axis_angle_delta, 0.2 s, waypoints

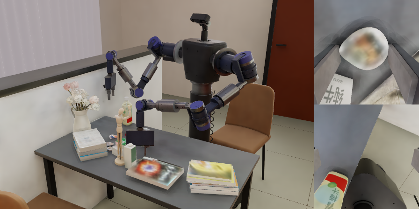R 426 -476 181, 1 -2 -100, -68 -73 1, 90. L 578 199 18, 16 22 -96, -82 58 0, 46. Camera 1327 1480 891, -53 -78 -34, -83 56 0

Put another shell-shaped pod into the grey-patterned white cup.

right position: 0.0 0.0 0.0
left position: 0.0 0.0 0.0; rotation: 0.12 0.80 0.59 0.2; gripper: 4.0
